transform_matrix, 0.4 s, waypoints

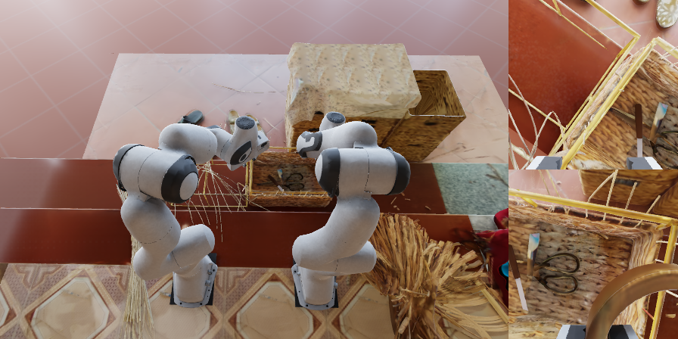R 478 -295 263, -3 2 -100, 19 -98 -2, 13. L 433 30 295, 0 -2 -100, 59 -81 2, 39. Camera -181 -9 1385, 47 1 -88, 1 -100 -1
right matrix: 0.981 0.190 -0.027 0.478 0.191 -0.982 0.015 -0.295 -0.024 -0.020 -1.000 0.263; gripper: 0.013
left matrix: 0.810 0.586 -0.004 0.433 0.586 -0.810 -0.023 0.030 -0.017 0.016 -1.000 0.295; gripper: 0.039

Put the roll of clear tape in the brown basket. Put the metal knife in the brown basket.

right matrix: 0.974 0.227 -0.004 0.498 0.227 -0.974 0.008 -0.251 -0.002 -0.009 -1.000 0.229; gripper: 0.000
left matrix: 0.819 0.574 0.000 0.405 0.574 -0.819 0.006 0.095 0.004 -0.005 -1.000 0.317; gripper: 0.040
